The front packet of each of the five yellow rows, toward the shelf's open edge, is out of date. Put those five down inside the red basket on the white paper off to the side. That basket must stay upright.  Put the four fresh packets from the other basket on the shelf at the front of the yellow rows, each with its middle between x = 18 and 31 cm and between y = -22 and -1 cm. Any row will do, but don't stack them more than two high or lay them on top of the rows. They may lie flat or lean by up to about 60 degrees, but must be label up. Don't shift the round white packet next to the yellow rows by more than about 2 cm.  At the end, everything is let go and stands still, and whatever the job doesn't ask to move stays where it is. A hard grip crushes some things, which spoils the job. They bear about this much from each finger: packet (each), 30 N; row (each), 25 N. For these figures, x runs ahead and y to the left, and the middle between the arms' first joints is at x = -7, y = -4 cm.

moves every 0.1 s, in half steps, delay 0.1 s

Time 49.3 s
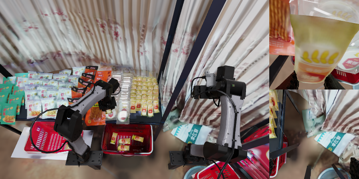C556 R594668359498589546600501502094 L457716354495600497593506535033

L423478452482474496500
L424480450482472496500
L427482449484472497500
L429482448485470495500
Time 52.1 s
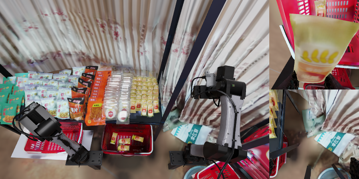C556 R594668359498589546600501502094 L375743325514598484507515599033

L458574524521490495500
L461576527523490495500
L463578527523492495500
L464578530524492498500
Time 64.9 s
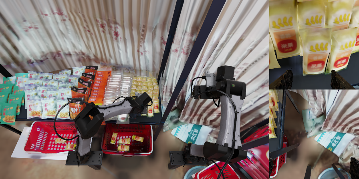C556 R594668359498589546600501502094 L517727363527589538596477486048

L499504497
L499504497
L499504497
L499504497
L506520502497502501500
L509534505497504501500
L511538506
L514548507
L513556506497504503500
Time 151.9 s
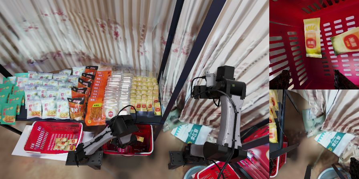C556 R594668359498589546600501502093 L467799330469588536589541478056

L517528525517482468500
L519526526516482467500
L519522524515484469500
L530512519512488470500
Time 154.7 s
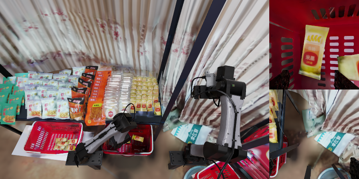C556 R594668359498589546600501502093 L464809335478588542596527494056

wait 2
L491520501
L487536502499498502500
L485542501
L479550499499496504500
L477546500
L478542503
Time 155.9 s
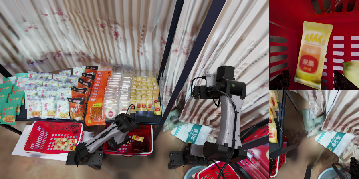C556 R594668359498589546600501502093 L463817335478588542596526496052

L481534500499500504494
L481534500499500504494
L482528498499500504494
L484522499499500504494
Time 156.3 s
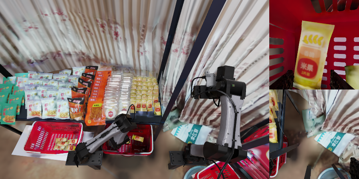C556 R594668359498589546600501502093 L462820336477588542596526497044

L485516499499502504494
L485516499499502504494
L484516499499500504494
L486514497499500504494
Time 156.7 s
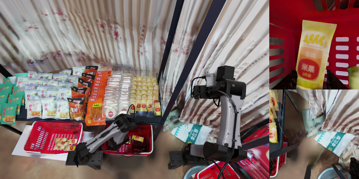C556 R594668359498589546600501502093 L461820336477588541596527496036

L492510497499500502494
L496506499499500502494
L496506499499500502494
L496506499499500502494
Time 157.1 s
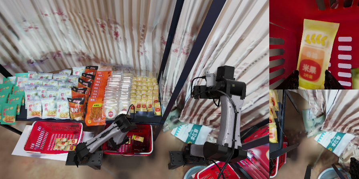C556 R594668359498589546600501502093 L461821336477588542596527496033

L496506499499500502495
L494504498499500502507
L492504497
L494504498
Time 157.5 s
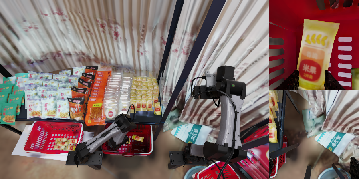C556 R594668359498589546600501502093 L461821336477588542596527496032

L496504499
L496504499
L496504499
L496504499
L496504499
L496504499
L506484500
L518462502
L528438499
L537418498499502502500
L552408490503506503500
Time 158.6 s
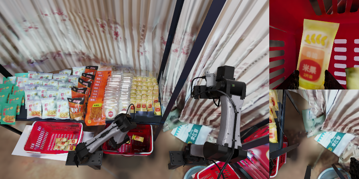C556 R594668359498589546600501502093 L465815337478588543596526495032

L555408481504512508500
L558408473508516513500
L556406473511516518500
L557404475516516520500
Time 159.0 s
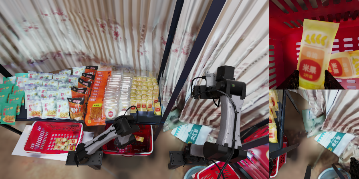C556 R594668359498589546600501502093 L478804334484587547596525485032

L560400480519516519500
L567392485522514516500
L567386485525514515500
L565382484526512511500
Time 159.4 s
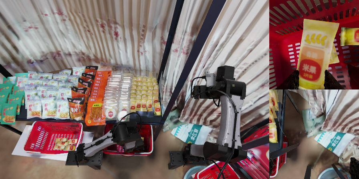C556 R594668359498589546600501502093 L493791330487583554592530476032

L561378483526512509500
L558372486527508507500
L559368489528506503500
L558362491529504502500
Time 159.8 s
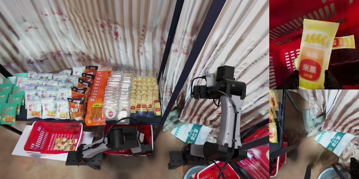C556 R594668359498589546600501502093 L506777326492578562591532472032

L554358491528504499500
L548354495529502495500
L546350501528498493500
L540356514527494490500
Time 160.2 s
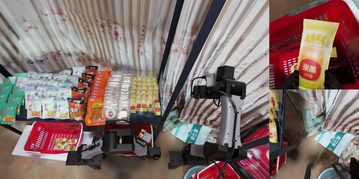C556 R594668359498589546600501502093 L517761324497572569591530472032

L534362524527490488500
L524366546526482486500
L523364563526478481500
L519364587525470477500
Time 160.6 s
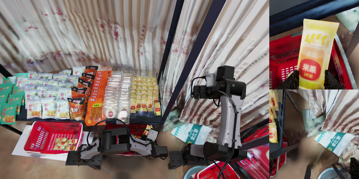C556 R594668359498589546600501502093 L526747328499567575595525479032

L513364604526466475500
L507380602525468477500
L501396594524472479500
L496422562519482488500
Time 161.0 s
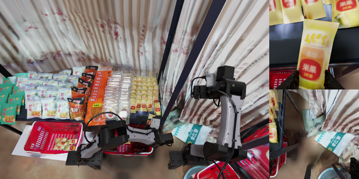C556 R594668359498589546600501502093 L530734344495561579599513496032

L495444551516488491500
L498460548515490493500
L501478551513492492500
L505490553513494492500
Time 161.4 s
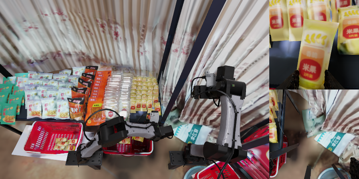C556 R594668359498589546600501502093 L528731351492559580599510502032

L508500543513496494500
L508508532511498498500
L504510525511500499500
L503508522511500499500
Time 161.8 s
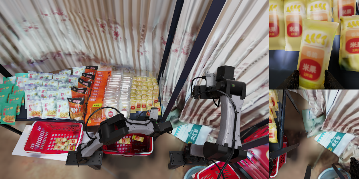C556 R594668359498589546600501502093 L529734356493559581600508503032

L498506523510498501500
L495510520508498503500
L493510519508498503500
L494506517508498501500
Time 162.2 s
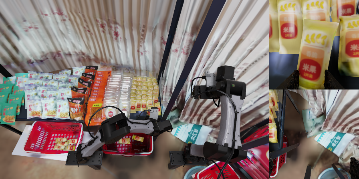C556 R594668359498589546600501502093 L530736358493558581600507503032

L495504515508498501500
L494504511508498503514
L493502508508498503513
L491502507508498503508
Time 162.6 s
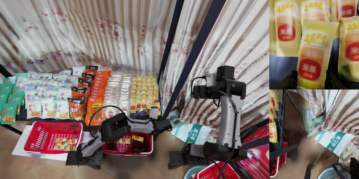C556 R594668359498589546600501502093 L530737359494558581600507503044

L491498507506498502500
L492498506506498502500
L492496506506498502500
L492496506506498502500
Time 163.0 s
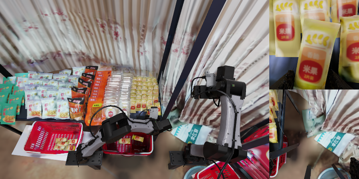C556 R594668359498589546600501502093 L530737360494557582600507503044

L494496504506498502500
L497496503
L499496502
hold
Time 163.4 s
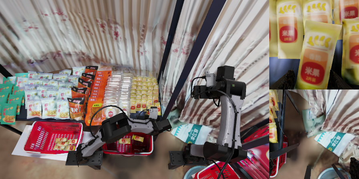C556 R594668359498589546600501502093 L529737360493555583600507504044

hold
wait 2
L501480484
L502460471
L500446458
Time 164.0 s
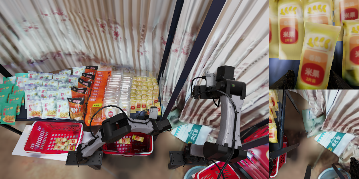C556 R594668359498589546600501502093 L529737360492555583600508505044

L500432451497500501500
L496430446496504505500
L489432447495508507500
L477454445490514516500
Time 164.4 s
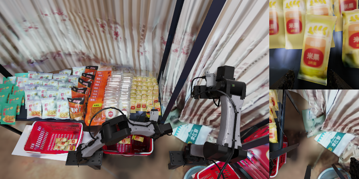C556 R594668359498589546600501502093 L528734353491556582599513502044

L470480441485518525500
L467512438479524535500
L469530436474530540500
L471540437472534539500
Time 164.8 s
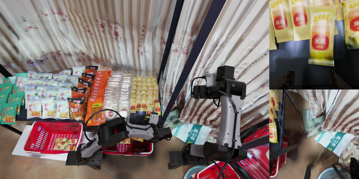C556 R594668359498589546600501502093 L524736347490558581596526493044

L472544440470536538500
L480546442467536535500
L489546445467536529500
L492552451466536526500
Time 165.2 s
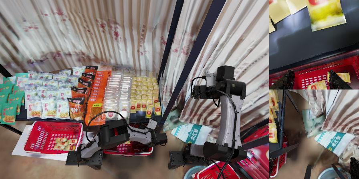C556 R594668359498589546600501502093 L518745340488565575585545475044

L489560452466538526500
L487568457466538526506
L486574461464540526506
L483584464464540526505
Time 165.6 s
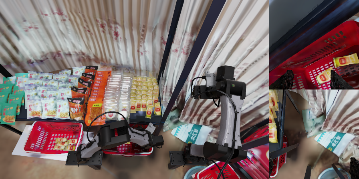C556 R594668359498589546600501502093 L514754336489572568572553455049

L478592467461540527500
L471596475460538524500
L469594481461536522500
L483568481468528514500
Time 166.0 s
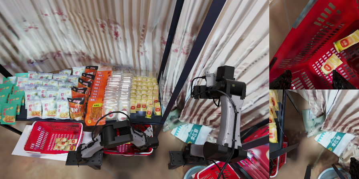C556 R594668359498589546600501502093 L507768334487580559554556437051

L486568480467528510500
L482570479465530509500
L483560481468526506500
L476566483466526507500
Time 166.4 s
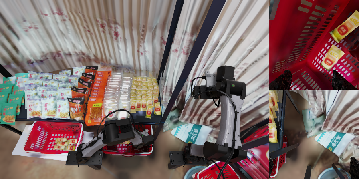C556 R594668359498589546600501502093 L501777334486585551541552425051

L477570481465530505500
L485558482470524502500
L476562479468528502505
L477564480466530499505
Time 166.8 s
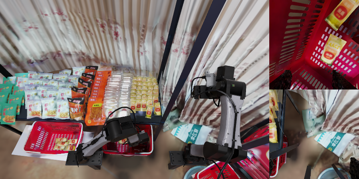C556 R594668359498589546600501502093 L495786334486589543530545416053

L486552480469524498500
L482558479467526497500
L483558477468530493500
L487550476471526492500
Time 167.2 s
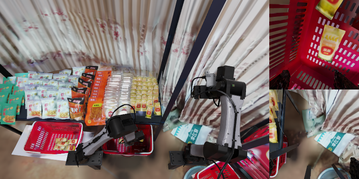C556 R594668359498589546600501502093 L489794334488593535520537409055

L484550478473524493500
L498544480476522490500
L502542482477520488500
L499536478478518490500
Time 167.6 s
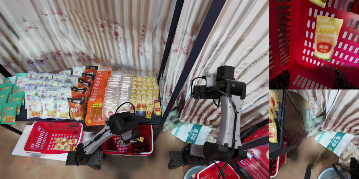C556 R594668359498589546600501502093 L483801334489595529512530405055

L505526479481514489500
L513522481482512490500
L515522482484508490500
L510524482486506491500
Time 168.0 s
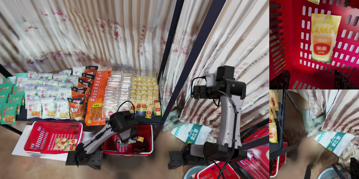C556 R594668359498589546600501502093 L482805333491596526507527404055

L510524482486506491500
L515522486486504491500
L517520487486504491500
L521516488487504489500
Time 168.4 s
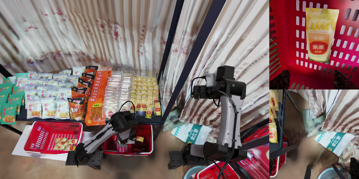C556 R594668359498589546600501502093 L480808333490596525506526404055

L521510488489504490500
L522508486489504490500
L522506486489502490500
L520506486488502492500
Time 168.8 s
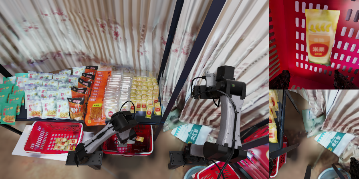C556 R594668359498589546600501502093 L480809333491596525505526404055

L520506484488502492500
L515504486488502492500
L511504487491502495500
L505502491492500497500
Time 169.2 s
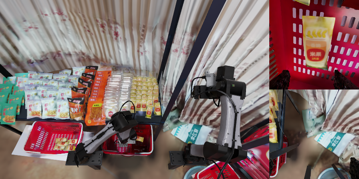C556 R594668359498589546600501502093 L483809332495597522506522403055

L502502494
hold
hold
L496500501
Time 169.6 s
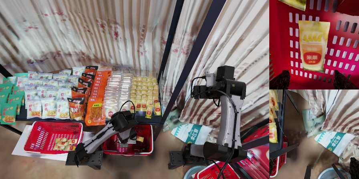C556 R594668359498589546600501502093 L484809332496598520506520402055

L494500500
L496500501
L496500499
L496500499
L496500499
L494500498
L494500498
L496500499
L496500499
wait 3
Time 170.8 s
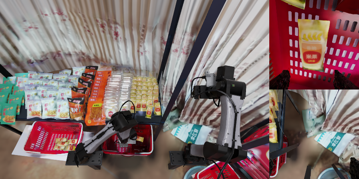C556 R594668359498589546600501502093 L483809331496598520506520402055

hold
L498520506
L499536510
L498540512
L504534514
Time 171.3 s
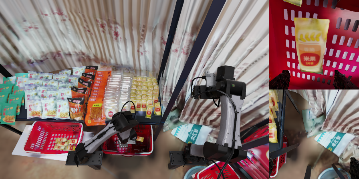C556 R594668359498589546600501502093 L481814331493598518506518402055

L511526517505502493500
L517524519505502491500
L517518519507502492500
L519514519507502492495
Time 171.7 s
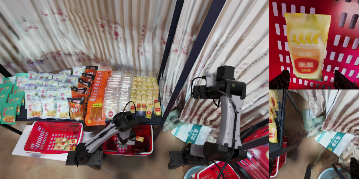C556 R594668359498589546600501502093 L480819332492598517506518402055

L519512519507502492495
L519514519505502491494
L517516519505502491494
L515514518505502491494
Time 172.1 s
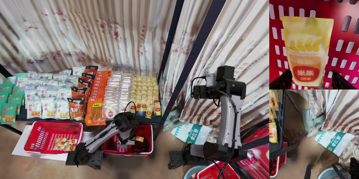C556 R594668359498589546600501502093 L481821333492598518506518402048

L516508514505502493494
L516502514505502493494
L517500512505502491494
L513500511505502493494
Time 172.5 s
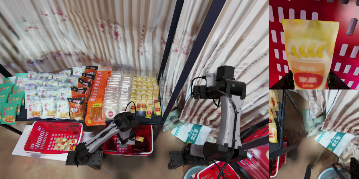C556 R594668359498589546600501502093 L481822333493598518505518402040

L513500511505500493494
L511500510505500493494
L509500510504500495494
L510498508504500495494
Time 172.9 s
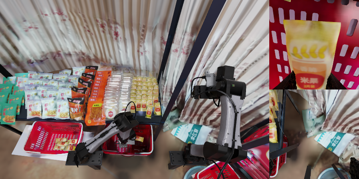C556 R594668359498589546600501502093 L481822333493598518505519402035

L510498508504500495494
L510498508504500495495
L508498507504500495507
L509498505
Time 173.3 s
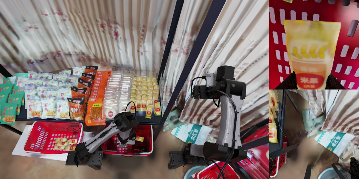C556 R594668359498589546600501502093 L481822334494598519505519402034

L507500505
L505500504
hold
hold
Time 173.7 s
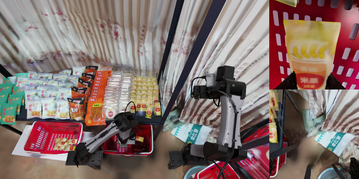C556 R594668359498589546600501502093 L482822334495598520505520402034

hold
hold
hold
hold
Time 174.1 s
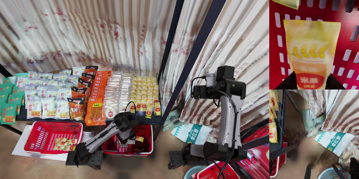C556 R594668359498589546600501502093 L483822334496598520506520402034

L503478497
L506456496
L510428489
L520406484499498502500
L536390481501490503500
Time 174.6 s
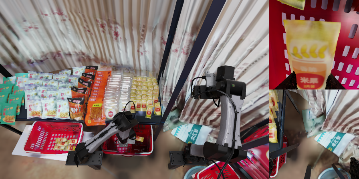C556 R594668359498589546600501502093 L484816335498598522506522403034

L544384471501484504500
L538384464502476507500
L529384466502470511500
L518386466502464511500
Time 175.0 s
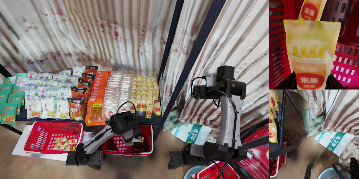C556 R594668359498589546600501502093 L497799333503597525512524404034

L520382473505460510500
L527374478506458506500
L530368481508458503500
L526364481508456501500
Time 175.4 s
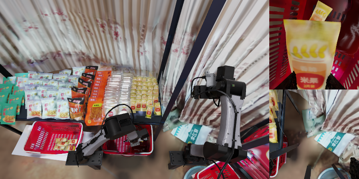C556 R594668359498589546600501502093 L507782330503596527528525407034

L517362481510456501500
L512360485511454498500
L508356488512452496500
L503358499511448491500
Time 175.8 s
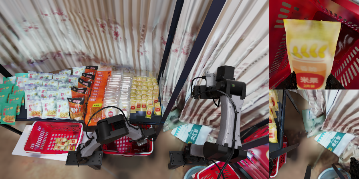C556 R594668359498589546600501502093 L516764328505595531547526416034

L499360508512446489500
L489374519512446489500
L484384528512444489500
L476398538512444489500
